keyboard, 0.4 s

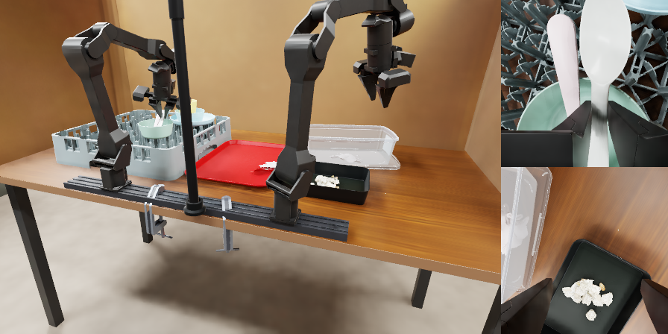R 340 139 838, 20 97 14, 13 12 -98, 63. L -312 241 1106, -17 90 41, 98 20 -3, 10. Camera 404, 0 37 93, 100 0 0

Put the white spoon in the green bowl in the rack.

L> f9 w1 x5
